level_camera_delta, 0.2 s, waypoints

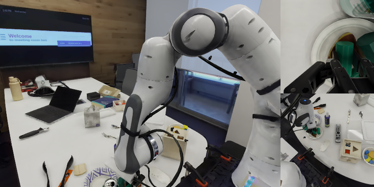R -26 631 526, -2 100 -2, -80 0 60, 29. Camera 669, 1 33 94, 100 -3 0

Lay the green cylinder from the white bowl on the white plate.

R500500500500500500516
